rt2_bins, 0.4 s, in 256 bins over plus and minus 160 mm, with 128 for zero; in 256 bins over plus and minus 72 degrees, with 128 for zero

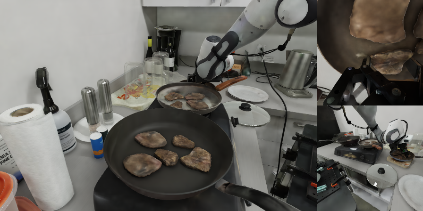R 744 -295 58, 34 -32 -89, 69 73 0, 68. Camera 257 649 481, 56 -68 -48, -77 -64 1

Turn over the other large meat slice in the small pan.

0 129 128 174 128 128 128 174
